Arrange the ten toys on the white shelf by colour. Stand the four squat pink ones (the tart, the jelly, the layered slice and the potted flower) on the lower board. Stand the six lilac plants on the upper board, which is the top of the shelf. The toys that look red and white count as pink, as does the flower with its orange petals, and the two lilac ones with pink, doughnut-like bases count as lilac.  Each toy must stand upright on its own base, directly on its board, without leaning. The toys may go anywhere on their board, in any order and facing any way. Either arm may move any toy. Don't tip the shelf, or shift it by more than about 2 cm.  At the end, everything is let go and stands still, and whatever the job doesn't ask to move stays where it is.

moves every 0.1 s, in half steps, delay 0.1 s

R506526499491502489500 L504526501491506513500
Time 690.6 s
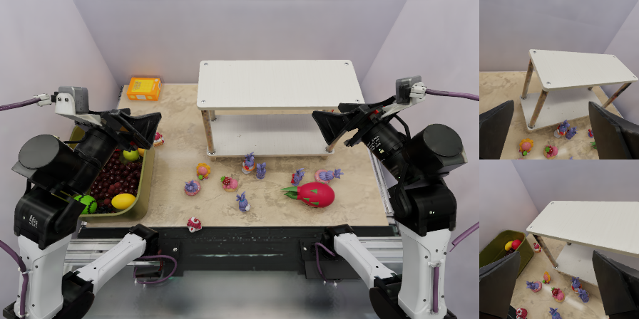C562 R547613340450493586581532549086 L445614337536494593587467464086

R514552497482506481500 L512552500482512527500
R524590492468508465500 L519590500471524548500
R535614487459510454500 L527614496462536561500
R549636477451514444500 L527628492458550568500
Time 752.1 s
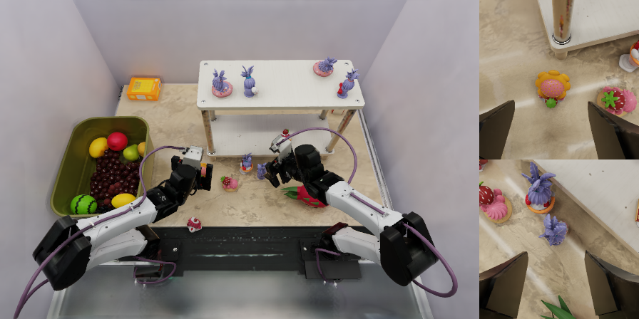C562 R527715355441554559571500571068 L462716354522547586597499476084

R497494498503496502500
hold
hold
hold
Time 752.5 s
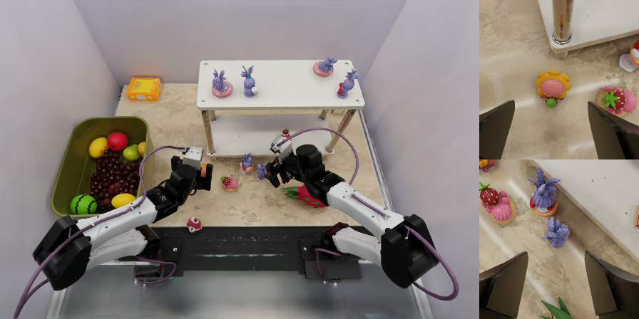C562 R527714355439553559569500572068 L462716354522547586597499476084

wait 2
R494516506
R488532511498504499500
R480554520498506499500
R473574526497508498500
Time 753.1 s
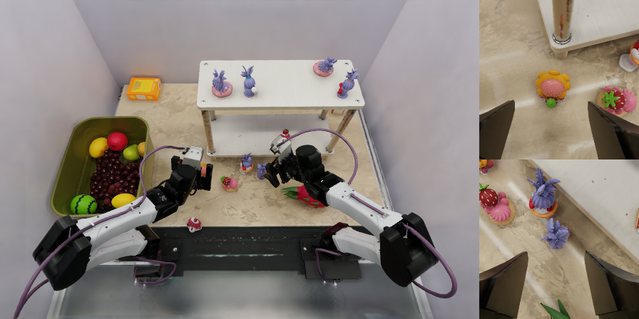C562 R526717355439553559569500572068 L462716354522547586597499476084

R472578532500508500500
R470570538503508502500
R472550542507508504500
R472534539507508507500
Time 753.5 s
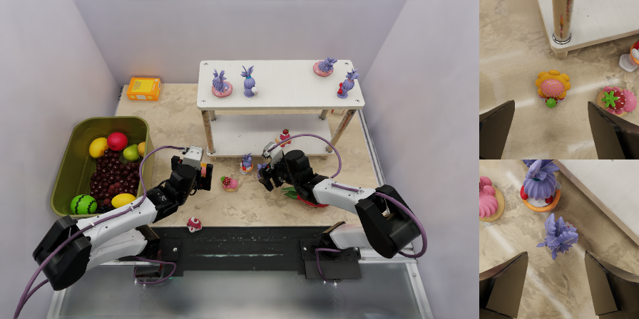C562 R523731358441557557569500572068 L462716354522547586597499476084

R476518532507506507500
R481510526507506507500
R489506517504506505500
R492502512502506504500
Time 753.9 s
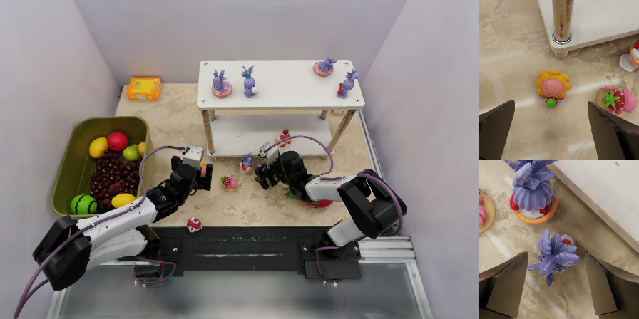C562 R520734361440553559570499572068 L462716354522547586597499476084

R497504505
R499508502
R500510500496504499500
R500512500496504499500
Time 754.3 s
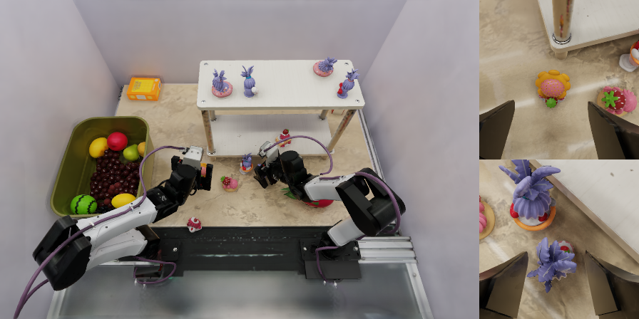C562 R520733362440552561570498571068 L462716354522547586597499476084

R500512500496504499500
R500508500
hold
hold
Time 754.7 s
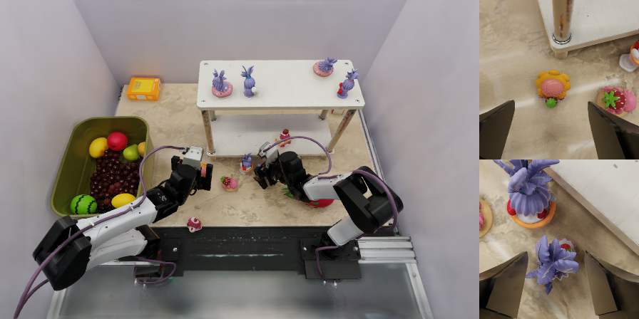C562 R520735362441553560571500570068 L462716354522547586597499476084

hold
hold
hold
R500498500500500500460
R500498500500500500460
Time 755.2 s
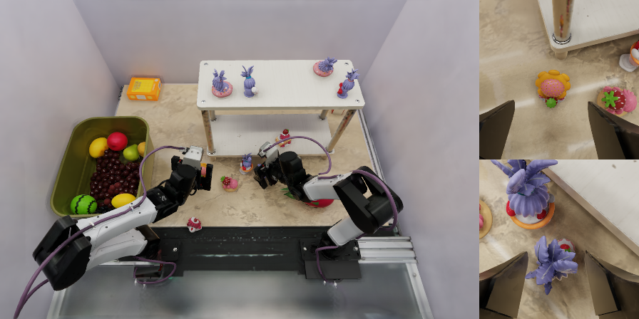C562 R520734362441553561572500570058 L462716354522547586597499476084

R500498500500500500460
R500498500500500500464
R500498500500500500464
R500498500500500500464
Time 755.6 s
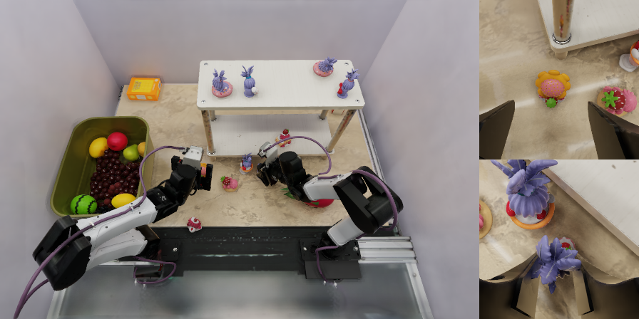C562 R520734362441553561572500570037 L462716354522547586597499476084

R501470498
R502440497
R513392492500504500490
R520352494502508501490
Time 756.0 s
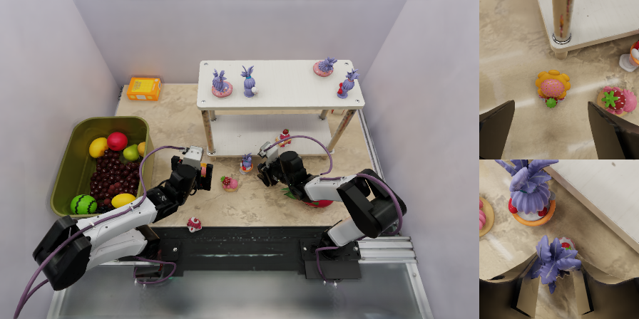C562 R520729361441553561572500570037 L462716354522547586597499476084

R539334492500516500490
R558342485493526496490
R573360481484534492490
R583370483481540490490
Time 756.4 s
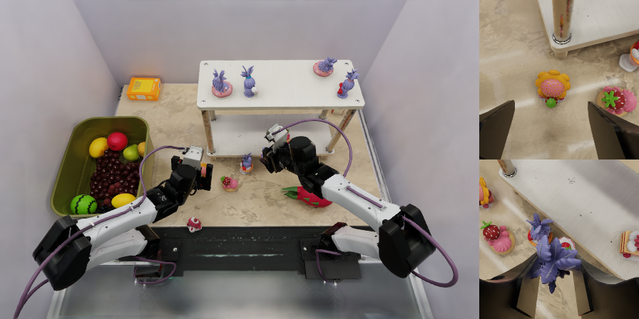C562 R523698362443545569577498564037 L462716354522547586597499476084

R590372487481544490490
R593370487482546491490
R594368488481548492490
R594364488483550493490
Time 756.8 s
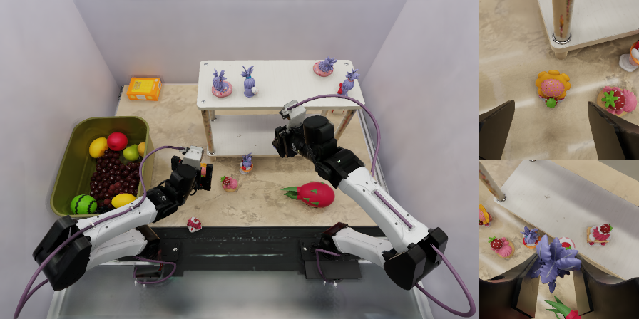C562 R533672363457547578587499548037 L462716354522547586597499476084

R594368495483550493490
R593378504479550491490
R592396525479550491490
R589406540481550492490
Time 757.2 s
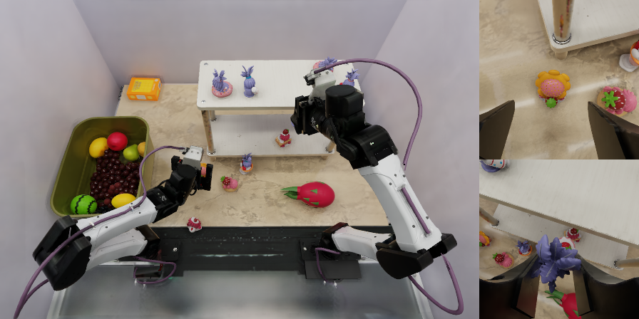C562 R544644366475546585596501528037 L462716354522547586597499476084

R575448571484542492490
R563478597484536492490
R539526600484522492490
R519552594487512494490
